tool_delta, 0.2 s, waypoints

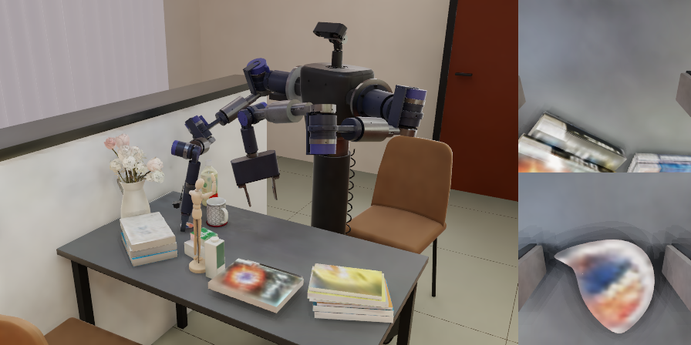R -307 875 1784, -21 98 -2, -9 0 100, 70. L 12 695 1620, 20 98 0, 96 -20 18, 89. Camera 891, 0 34 94, 100 0 0

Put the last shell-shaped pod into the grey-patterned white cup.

R500500501500500500494 L498498498500500500501
